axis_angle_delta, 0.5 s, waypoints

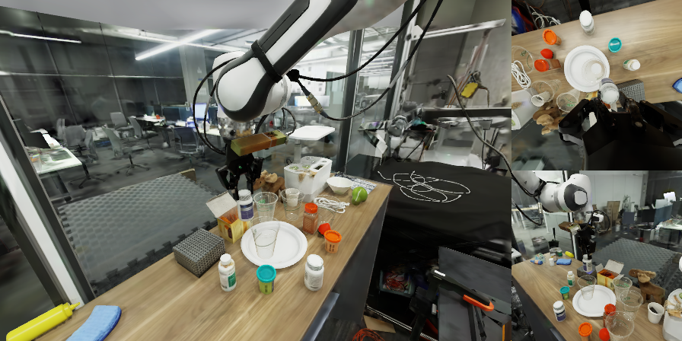R 662 82 221, -1 -2 -100, 19 98 -3, 39. Camera 286 427 488, 64 -68 -37, -74 -67 -4

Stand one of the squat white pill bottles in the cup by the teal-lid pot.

position: -4.3 -2.9 -7.0; rotation: 0.75 -0.30 0.59 1.8; gripper: 0.0
